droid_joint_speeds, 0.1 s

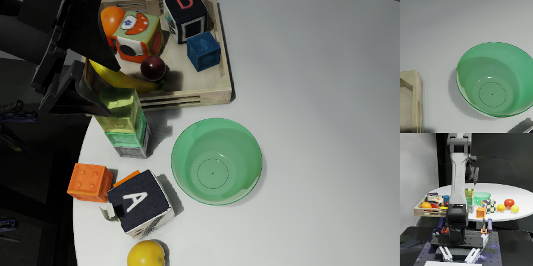R joints 2 114 85 -11 7 5, 528 5 194, 77 -9 -63, -11 -99 0, 74. Camera 645 -240 543, 2 43 -90, 100 -7 -1

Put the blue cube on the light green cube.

[0.20, 0.21, 0.32, -0.01, -0.19, -0.12, 0.00]
